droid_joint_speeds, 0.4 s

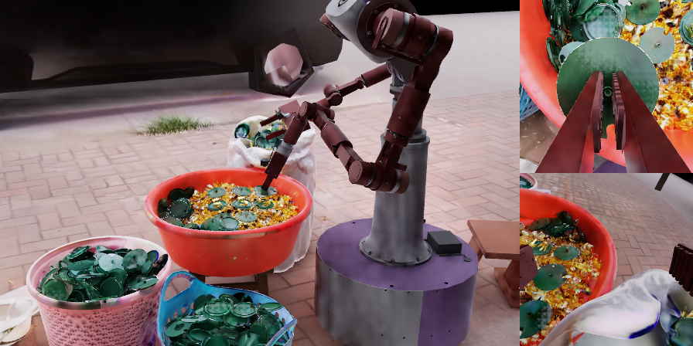R joints 85 -69 -80 -115 9 -1 -3, 272 -411 638, 92 0 -39, 12 -95 28, 92. L joints 25 90 -13 -99 2 88 -60, 323 2 565, 40 -17 -90, -33 -94 3, 6. Camera 541 1834 1284, -10 -93 -34, -99 11 0

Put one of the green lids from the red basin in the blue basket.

[0.00, 0.00, 0.00, 0.00, 0.00, 0.00, 0.00, 0.00, -0.07, -0.09, -0.24, -0.43, -0.06, 0.48, 0.04, 1.00]
